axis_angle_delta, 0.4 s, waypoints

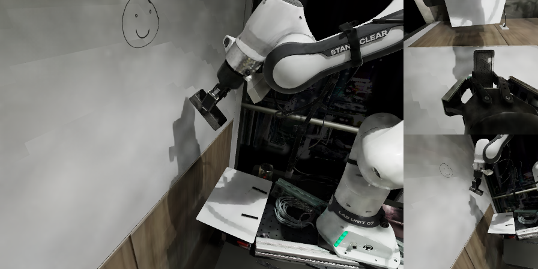R 464 35 408, 53 -3 -85, 4 100 -1, 51. Camera 192 615 717, 38 -75 -54, -89 -45 0

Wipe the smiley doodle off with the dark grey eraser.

position: 2.3 0.3 9.5; rotation: -0.01 -1.00 0.05 22.8; gripper: 1.1
